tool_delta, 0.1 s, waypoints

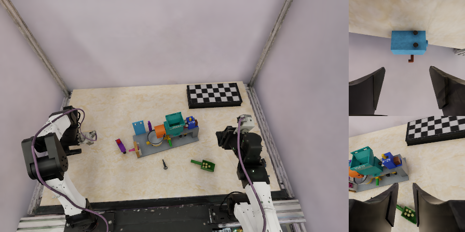R 201 756 427, -26 29 92, 94 31 16, 30. L -557 890 417, -44 89 -16, 37 2 -93, 90. Camera 983, 0 83 56, 100 0 0

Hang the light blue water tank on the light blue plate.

R500500500500500500500 L505501509498496500501
